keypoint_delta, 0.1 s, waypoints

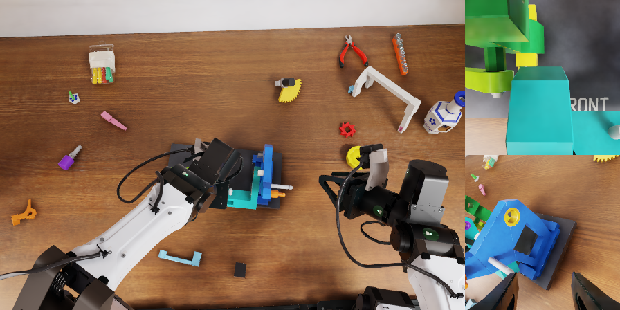R 202 739 237, -62 53 58, 78 52 35, 39. L -51 823 240, 3 95 30, 100 0 -10, 14. Camera 906, 1 93 36, 100 -1 0

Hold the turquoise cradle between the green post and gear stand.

R501500501496498496503503498 L507502501486500501514500498
